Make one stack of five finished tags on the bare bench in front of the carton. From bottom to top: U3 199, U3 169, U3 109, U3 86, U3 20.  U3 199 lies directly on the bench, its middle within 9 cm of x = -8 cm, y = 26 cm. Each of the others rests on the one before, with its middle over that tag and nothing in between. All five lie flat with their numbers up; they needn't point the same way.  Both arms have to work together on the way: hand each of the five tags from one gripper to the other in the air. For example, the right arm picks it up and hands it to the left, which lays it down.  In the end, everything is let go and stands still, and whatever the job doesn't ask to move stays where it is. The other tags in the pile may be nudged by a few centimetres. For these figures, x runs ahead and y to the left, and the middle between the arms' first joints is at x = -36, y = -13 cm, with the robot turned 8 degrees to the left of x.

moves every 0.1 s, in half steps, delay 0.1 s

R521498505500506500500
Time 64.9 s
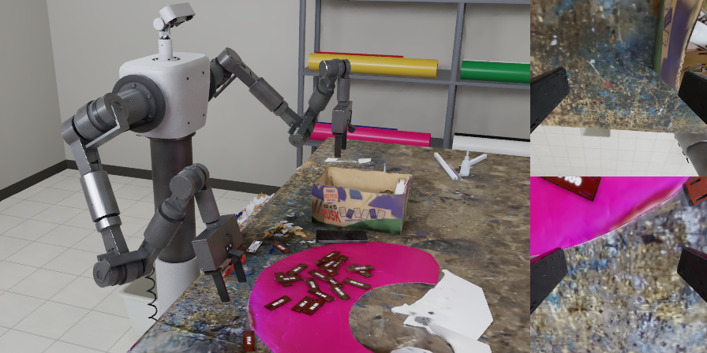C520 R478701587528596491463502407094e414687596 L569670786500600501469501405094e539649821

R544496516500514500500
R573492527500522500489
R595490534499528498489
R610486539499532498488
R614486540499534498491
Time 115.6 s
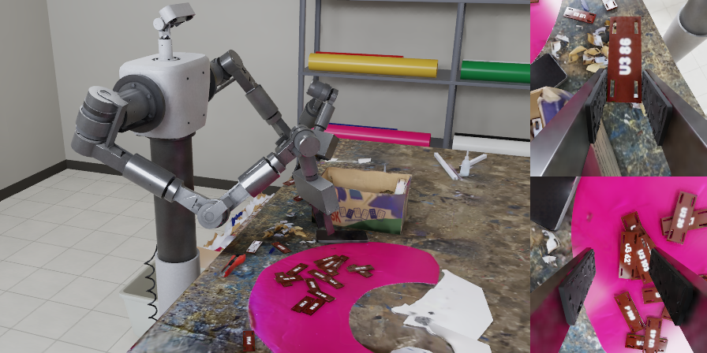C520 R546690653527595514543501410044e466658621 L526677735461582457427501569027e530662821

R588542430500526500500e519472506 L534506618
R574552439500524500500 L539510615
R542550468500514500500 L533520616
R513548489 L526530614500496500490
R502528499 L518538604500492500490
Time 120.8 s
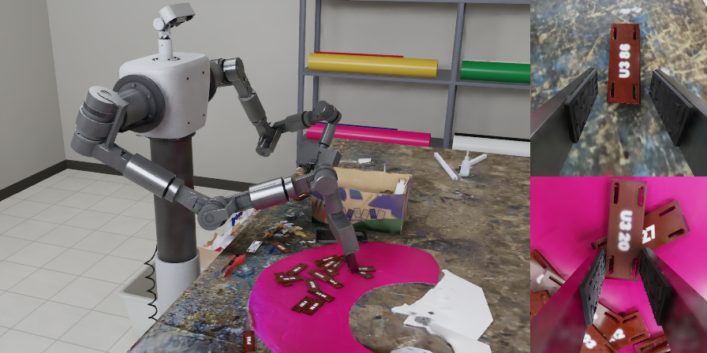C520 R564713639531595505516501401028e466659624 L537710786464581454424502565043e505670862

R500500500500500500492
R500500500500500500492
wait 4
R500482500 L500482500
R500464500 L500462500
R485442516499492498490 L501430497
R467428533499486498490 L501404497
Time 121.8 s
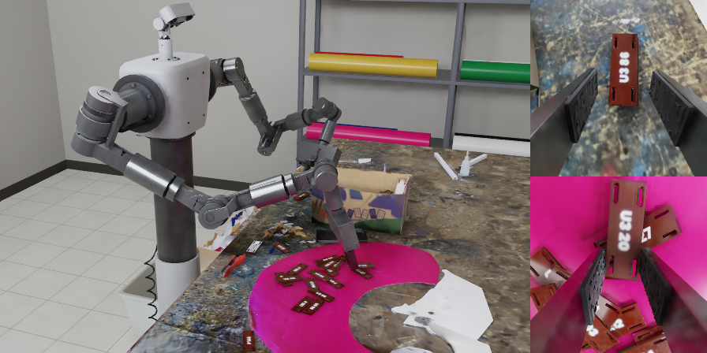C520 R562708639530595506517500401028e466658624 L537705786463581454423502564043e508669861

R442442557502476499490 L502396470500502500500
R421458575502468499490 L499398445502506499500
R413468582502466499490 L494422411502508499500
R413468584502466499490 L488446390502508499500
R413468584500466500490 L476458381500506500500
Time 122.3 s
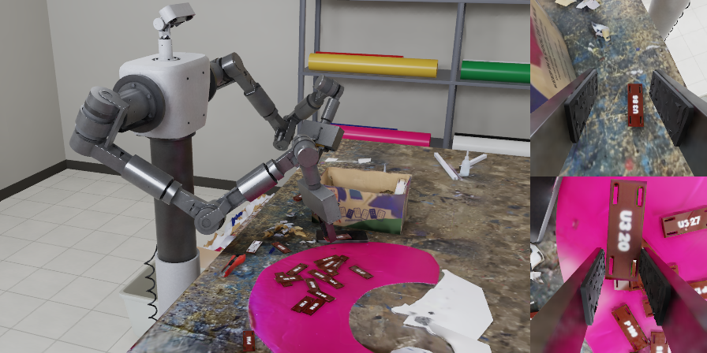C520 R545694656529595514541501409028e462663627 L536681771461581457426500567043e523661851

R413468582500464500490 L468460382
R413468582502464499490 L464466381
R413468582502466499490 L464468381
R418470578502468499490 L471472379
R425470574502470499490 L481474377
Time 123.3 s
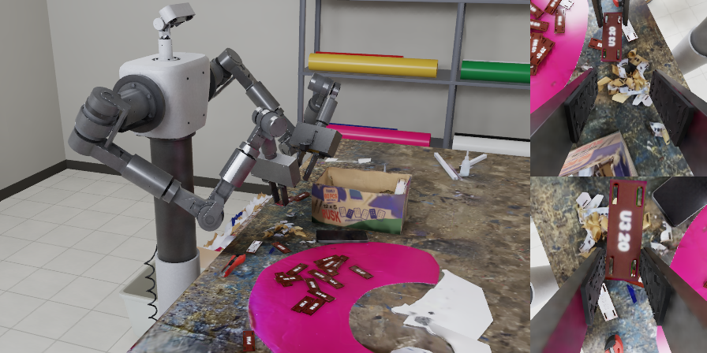C520 R511681689519594527579502439028e459667639 L525669708461582458426500568043e535654798

L483530464
L489522487
Re502498489 L497506497
Re503498490
hold
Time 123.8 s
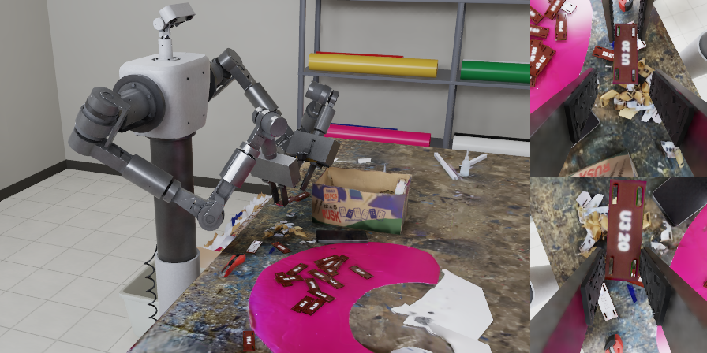C520 R511681689519594527579502439028e459666638 L523673701461582458426500568043e532655792

hold
hold
hold
L494512494
L487526488
L482532485
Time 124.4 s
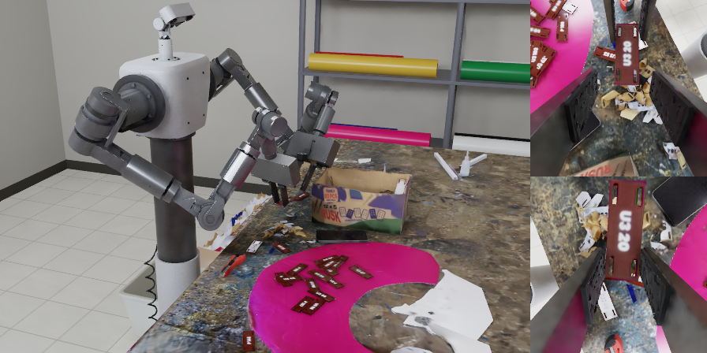C520 R511681689519594527579502439027e459666637 L523674700462582457426501568043e532656791

L483532483
L486528486
L488522490
L494512494
L499504498
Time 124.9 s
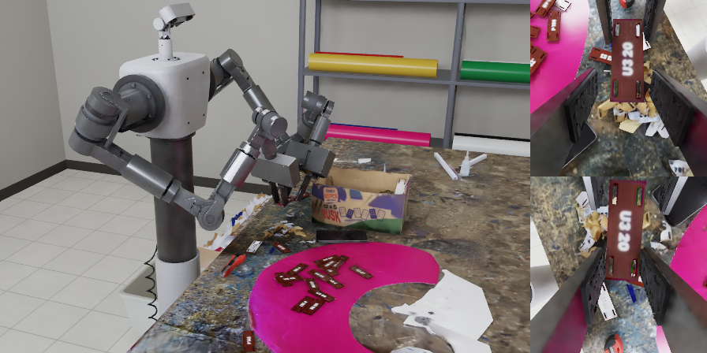C520 R511681689519594527579502439027e459666637 L519681697461582457426500568043e528660790

hold
hold
hold
L500500500500500500475
L500500500500500500475
L500500500500500500491
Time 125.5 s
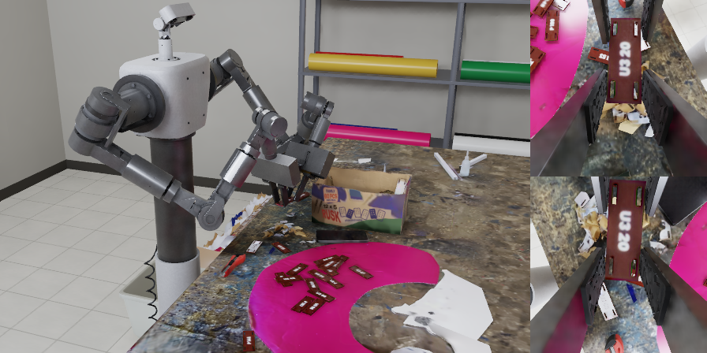C520 R511681689519594527578502438027e459666637 L519681697461582458426500568027e528660790

L500500500500500500492
L500500500500500500492
L500500500500500500492
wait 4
R500500500500500500517
R500500500501500502517
R493492492501502502507
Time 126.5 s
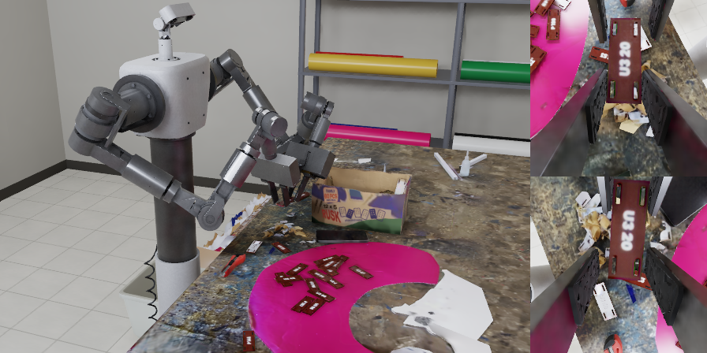C520 R511681689519594527579502439040e460666636 L519682697462582458426501567027e528660790

R488486483
R480478467e506496468 L511500513
R472474453e506494457 L522500526
R474480439 L527496558
R478488432 L528494583
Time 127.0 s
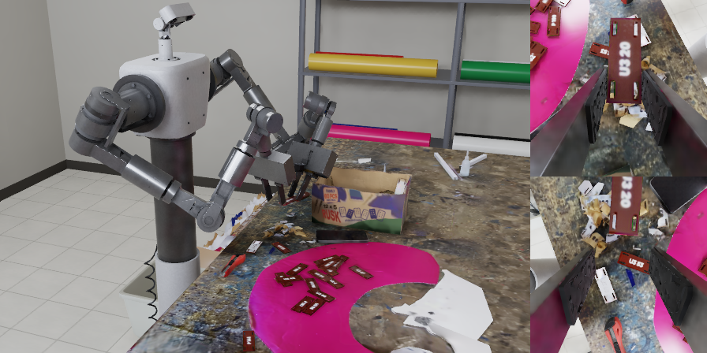C520 R506676681519594528579502439044e461665631 L522681701461582457426500567027e529661794

R484494444 L516490605
R490496461 L503488616
R495498481e500498470 L505490621502502499490
R500500494e502496476 L510492622
L517496619
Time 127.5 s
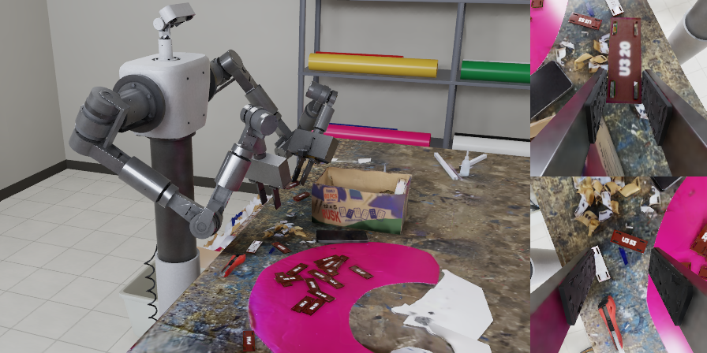C520 R502675671518594528579503439044e460666623 L525678729461582458427501568027e531662816

L525500618
L534506618
L537510616
L533520616
L529528615501496502490
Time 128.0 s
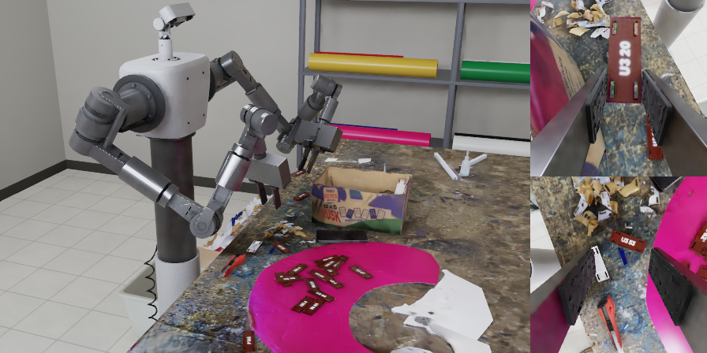C520 R503675671519594527579502439044e460665622 L533679760462582458427501569027e527661842

Re501496485 L519534606501494502490
Re502496482 L509538597501494502490
L504532571
L500526549501496502490
L500512523
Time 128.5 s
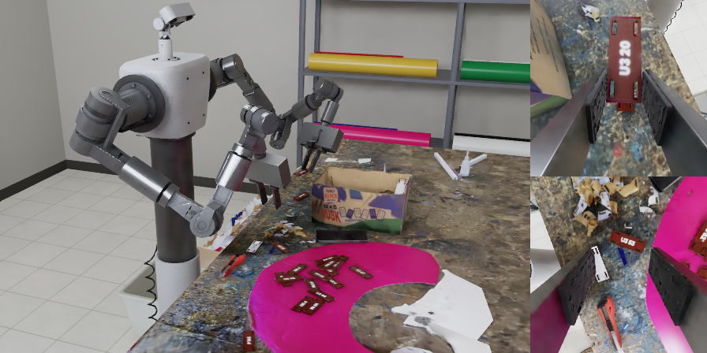C520 R503675671519594527579502438044e460665620 L537687784462582456425500566027e517661860

L499504509
hold
hold
L499522498
L502546499
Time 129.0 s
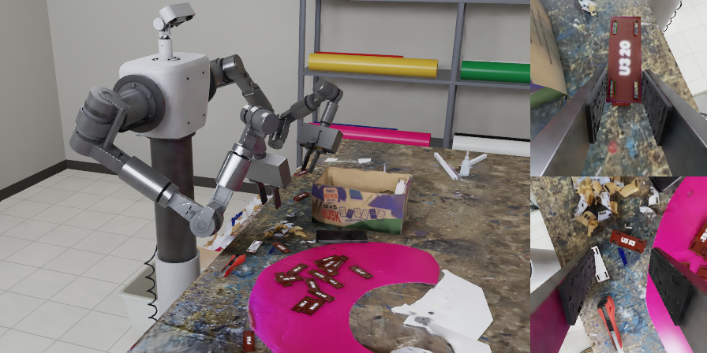C520 R503675671519594527579502439044e460665620 L537689786462582456424500565027e514662862

L500568500500498500490
L500580500
L497570499
L497554499498500501490
L498534501
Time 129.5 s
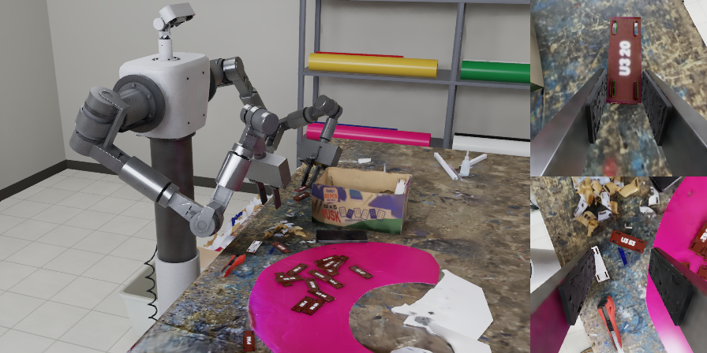C520 R503675671519594528579502439044e460665620 L537706786463581456424501565027e508668862

L498520501
L500508500
hold
L500500500500500500517
L500500500500500500517
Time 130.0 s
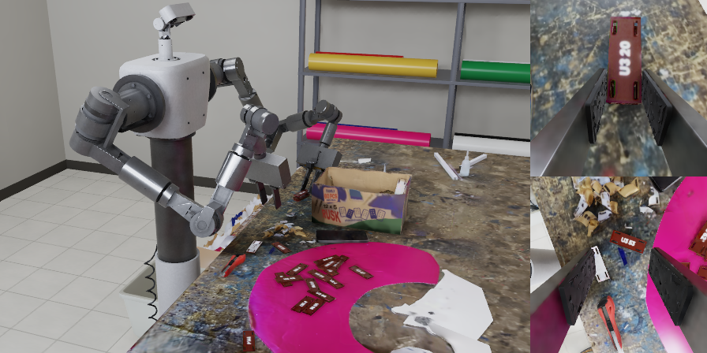C520 R503675671519594528579502439044e460665620 L537709786463581455424501565032e506670861

L500500500500500500507
hold
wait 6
L500486500
L500472500
L503448508
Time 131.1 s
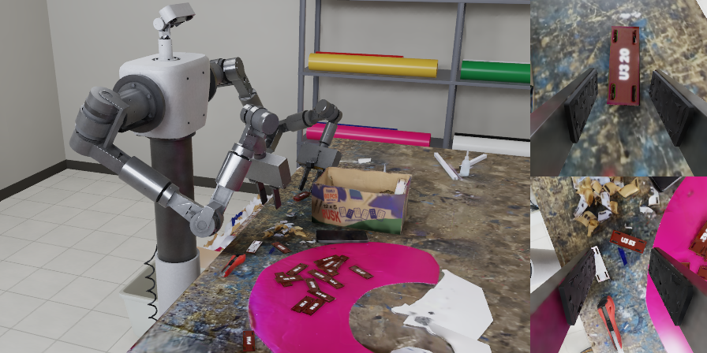C520 R503675671519594528579502439044e461665620 L537708785463581455424501565043e507669862

L507430514
L514422521
L515422524
L511440519
L507458513
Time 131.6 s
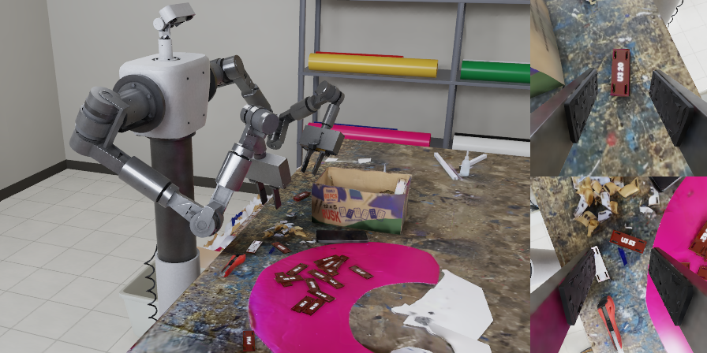C520 R503675671519594528579502439044e461665620 L539690790463581455424501565043e513662864

L505478507
L503494501
hold
hold
hold
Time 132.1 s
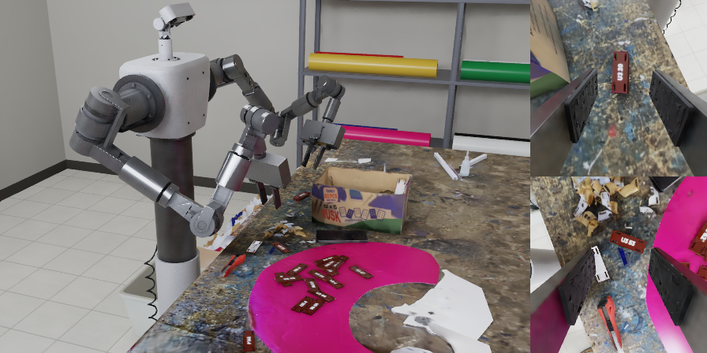C520 R503675671519594528579502439044e461665620 L540686791463581455424501565043e515659865

hold
hold
hold
hold
hold
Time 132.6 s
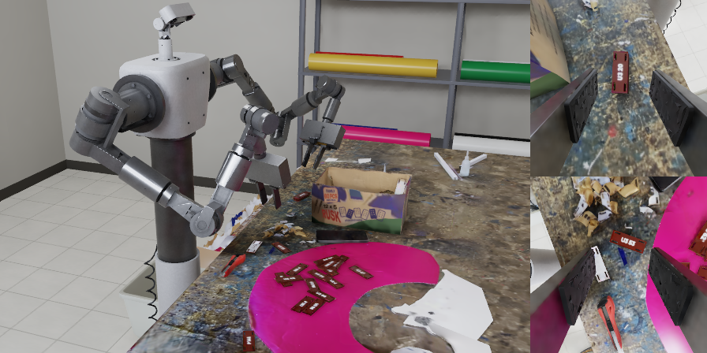C520 R503675671519594528579502439044e461665620 L540686791463581455424501565043e515659865

hold
hold
hold
hold
hold
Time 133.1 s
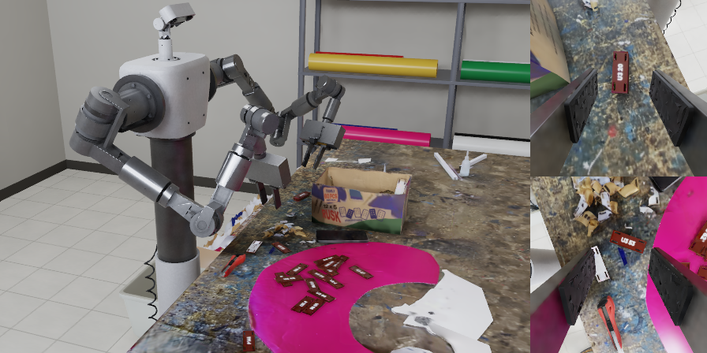C520 R503675671519594528579502439044e461665620 L540686791463581455424501565043e515659865

done
